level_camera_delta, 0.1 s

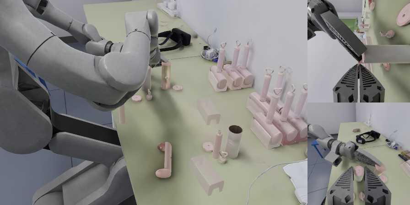R -31 563 1078, -3 69 72, 100 0 4, 43. L 44 565 1110, 89 0 -45, 0 100 0, 2. Camera 677, 0 57 82, 100 0 0

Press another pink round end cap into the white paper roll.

R500494500500500500508 L500500500500500500498
